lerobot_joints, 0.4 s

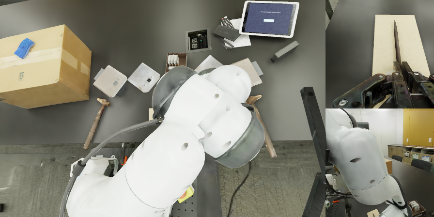R joints -46 60 13 -114 37 130 15, 386 -75 20, -3 79 -61, 100 3 0, 10. Camera 147 -203 954, 28 20 -94, 3 -98 -20
{"j1.pos": -46.5, "j2.pos": 60.0, "j3.pos": 13.0, "j4.pos": -113.9, "j5.pos": 37.2, "j6.pos": 129.9, "j7.pos": 15.5, "grip.pos": 11}

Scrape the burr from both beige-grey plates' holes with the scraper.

{"j1.pos": -46.5, "j2.pos": 52.6, "j3.pos": 13.7, "j4.pos": -119.6, "j5.pos": 37.5, "j6.pos": 129.4, "j7.pos": 17.1, "grip.pos": 0}
